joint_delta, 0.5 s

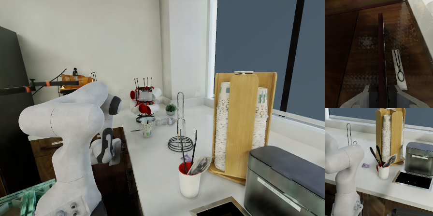R joints 51 79 19 -91 -134 93 118, 363 525 -118, 98 16 -15, 16 -5 99, 12. Camera -14 -582 506, 55 80 -26, 82 -58 -4

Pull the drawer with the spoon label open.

R535510529496526463495490
